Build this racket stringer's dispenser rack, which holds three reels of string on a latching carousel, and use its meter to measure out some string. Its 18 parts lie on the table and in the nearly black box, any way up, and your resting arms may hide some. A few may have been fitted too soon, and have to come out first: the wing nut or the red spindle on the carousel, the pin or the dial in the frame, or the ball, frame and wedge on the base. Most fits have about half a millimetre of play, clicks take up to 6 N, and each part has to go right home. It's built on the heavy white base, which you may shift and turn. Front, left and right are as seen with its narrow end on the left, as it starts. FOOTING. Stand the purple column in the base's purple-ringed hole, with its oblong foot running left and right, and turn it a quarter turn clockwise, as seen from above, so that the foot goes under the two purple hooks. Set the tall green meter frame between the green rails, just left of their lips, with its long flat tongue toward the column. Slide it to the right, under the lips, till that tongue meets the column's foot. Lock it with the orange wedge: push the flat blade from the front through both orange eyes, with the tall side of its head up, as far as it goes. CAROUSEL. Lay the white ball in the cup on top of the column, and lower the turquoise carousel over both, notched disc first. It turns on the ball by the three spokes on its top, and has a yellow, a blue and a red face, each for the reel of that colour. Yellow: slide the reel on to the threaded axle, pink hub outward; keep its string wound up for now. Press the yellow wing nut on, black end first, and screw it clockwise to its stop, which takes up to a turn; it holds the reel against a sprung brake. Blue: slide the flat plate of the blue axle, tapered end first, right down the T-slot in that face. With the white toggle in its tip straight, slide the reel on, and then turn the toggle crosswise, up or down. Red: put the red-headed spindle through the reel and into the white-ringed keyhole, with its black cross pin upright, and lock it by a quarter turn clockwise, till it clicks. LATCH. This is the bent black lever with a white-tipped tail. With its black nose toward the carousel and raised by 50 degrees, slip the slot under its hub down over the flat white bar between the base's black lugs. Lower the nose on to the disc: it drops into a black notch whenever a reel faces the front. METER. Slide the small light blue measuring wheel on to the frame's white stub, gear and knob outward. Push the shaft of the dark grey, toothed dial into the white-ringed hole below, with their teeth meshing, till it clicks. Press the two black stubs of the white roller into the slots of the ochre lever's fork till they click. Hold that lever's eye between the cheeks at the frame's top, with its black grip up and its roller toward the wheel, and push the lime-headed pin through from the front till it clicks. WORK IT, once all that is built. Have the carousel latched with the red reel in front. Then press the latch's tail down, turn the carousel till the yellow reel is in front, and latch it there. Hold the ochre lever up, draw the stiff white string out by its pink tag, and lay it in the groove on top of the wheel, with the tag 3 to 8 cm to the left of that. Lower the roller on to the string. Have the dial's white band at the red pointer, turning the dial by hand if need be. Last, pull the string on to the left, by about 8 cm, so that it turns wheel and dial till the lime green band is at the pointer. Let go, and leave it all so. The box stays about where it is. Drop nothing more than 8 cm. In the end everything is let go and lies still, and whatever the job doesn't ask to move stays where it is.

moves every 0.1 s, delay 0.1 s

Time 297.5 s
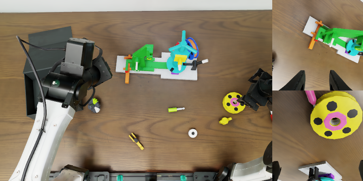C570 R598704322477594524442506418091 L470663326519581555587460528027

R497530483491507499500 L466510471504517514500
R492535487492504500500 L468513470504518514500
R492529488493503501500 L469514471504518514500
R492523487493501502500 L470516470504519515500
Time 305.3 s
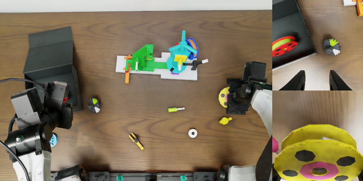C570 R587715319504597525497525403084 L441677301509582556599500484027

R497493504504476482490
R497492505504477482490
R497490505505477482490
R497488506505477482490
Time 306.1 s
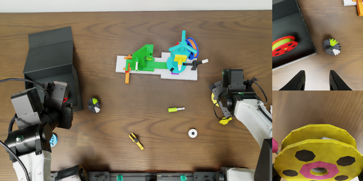C570 R581716321518592535544524414084 L441677301509582556599500484027

R495484507505479480490
R495483508505479480490
R494482508505480479490
R493482508505480479490
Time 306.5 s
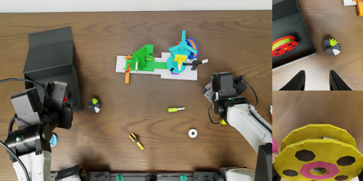C570 R577715322525586544568517429084 L441677301509582556599500484027

R492481508505480479490
R492480508505481478490
R490479508506481478490
R489479508506482478490
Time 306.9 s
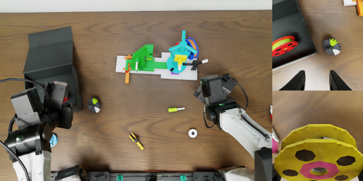C570 R572713324530579554584505446084 L441677301509582556599500484027

R489478507506483477490
R488477507506483477490
R488476507506484477490
R488475506505484476490
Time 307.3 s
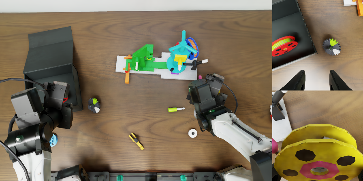C570 R567710326533571563592492461084 L441677301509582556599500484027

R487475506506485476490
R486475505506485476490
R486475504506486475490
R486476503506487475490
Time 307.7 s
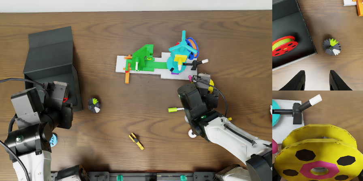C570 R559705327533558574594473479084 L441677301509582556599500484027

R486476502506488474490
R486477501505488473490
R486479500504489472490
R486479499503490471490
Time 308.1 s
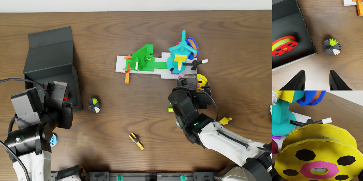C570 R551698328532544584589455490084 L441677301509582556599500484027

R486479497503491470490
R486479497504492470490
R486479496504494470490
R487481495503495469490
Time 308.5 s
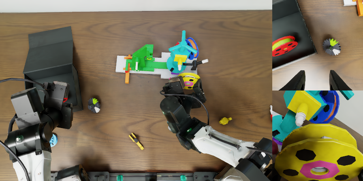C570 R544693328530531590576435497084 L441677301509582556599500484027

R487484495502497468490
R488487496501498467490
R491500500500499469490
R494508504499500472490
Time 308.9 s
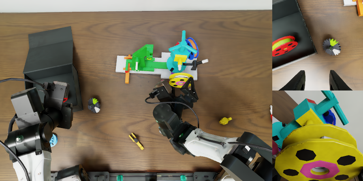C570 R537688327530517594558419496084 L441677301509582556599500484027

R499513504497501475490
R502510506496501482490
R503505508497501488490
R504502510499501493490
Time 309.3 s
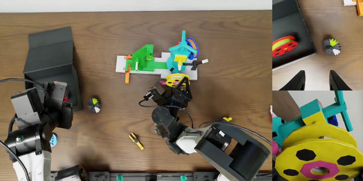C570 R536692328532511594542410496084 L441677301509582556599500484027

R503501512500501496490
R503500513
R500499513
R499498514
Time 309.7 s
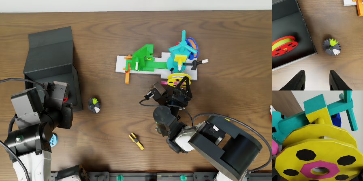C570 R537695330534510594537407497084 L441677301509582556599500484028

R497497514
R496495513
R495492511
R496491510
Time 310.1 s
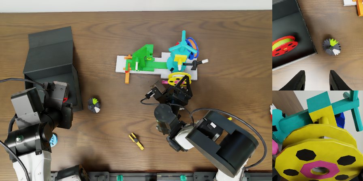C570 R538696331534511593535406498084 L441677301509582556599500484028

R496491509
R496491509
R496491509
R497493507
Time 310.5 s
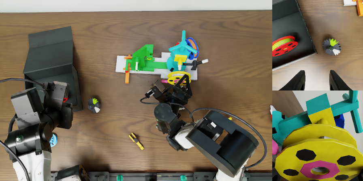C570 R538696332534511594536407498084 L441677301509582556599500484028

R498496504
R499497502
R499498501
hold
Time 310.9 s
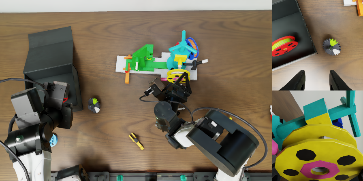C570 R537695334533510594536407497084 L441677301509582556599500484028

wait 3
R502499502500501500490
R504500504
R506501506500502500490
R505502506
R502502504
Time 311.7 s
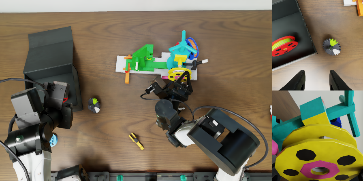C570 R538694335535509593537407495084 L441677301509582556599500484028

R500504502
R499504501
R500504500
R500504500
R500505500
R500504500
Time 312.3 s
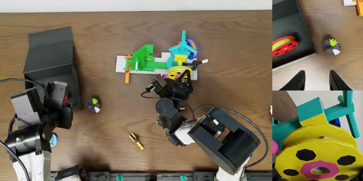C570 R538694336535509593537407495084 L441677301509582556599500484028

R500503500
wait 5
R500500501
R499499503
R499499505
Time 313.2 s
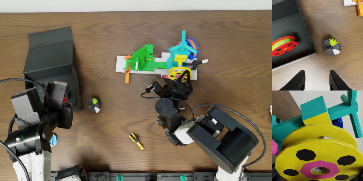C570 R538695336535510593537407496084 L441677301509582556599500484028

R499499507
R500501505
R500501502
hold
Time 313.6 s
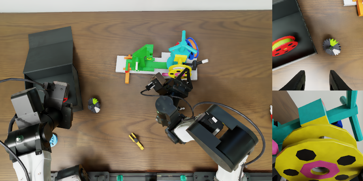C570 R538694338535509593537407495084 L441677301509582556599500484028

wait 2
R500500503
R501500506
R501499508500500500490
R501500508
R501501508
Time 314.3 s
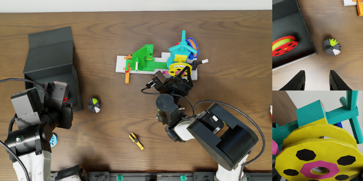C570 R539694340535509593537407495084 L441677301509582556599500484028

R501501509
R500500510
R499500508
R499501507
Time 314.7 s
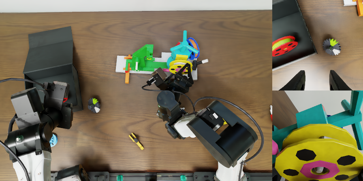C570 R539694343535509593537407495084 L441677301509582556599500484028

R500500508
R500500509
R500500508
R500500508
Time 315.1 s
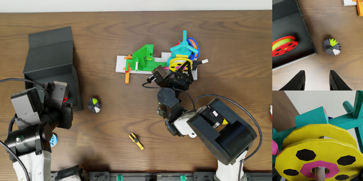C570 R540694345535509593537407495084 L441677301509582556599500484028

R500500508
R500500509
R499500508
R498500504
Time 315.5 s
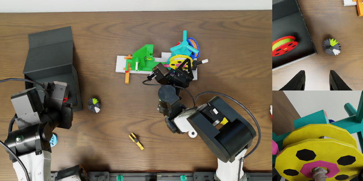C570 R540694347535509593537407495084 L441677301509582556599500484028

R497501502
R498501501
R498501501
R498501501
R498501501
R498501501
R498501501
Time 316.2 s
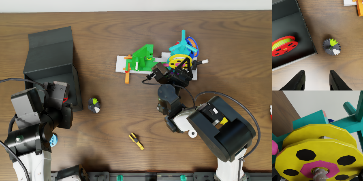C570 R539694348535509593537407495084 L441677301509582556599500484028

hold
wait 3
R498499498
R496497498501500500490
R498497498501500501514
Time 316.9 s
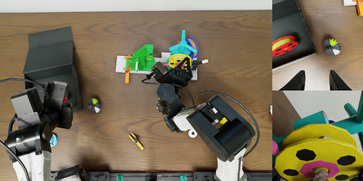C570 R539694348535509593537407495084 L441677301509582556599500484028

R499497499501500501508
R499497499501500501507
R499498499
R499498499
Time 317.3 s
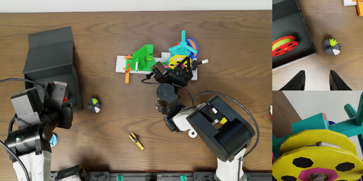C570 R539694348536509593537407495091 L441677301509582556599500484028

R499499498
R501500499
R503502500500500500500
R503502500
R503502500
R502502500
R502502500
R501503500
R502503499
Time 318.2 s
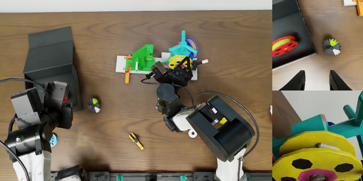C570 R539693348535509593537407495091 L441677301509582556599500484028

R502502499
R502502499
R502502499
R502501499
R502501499
R502502499
R502501499
hold
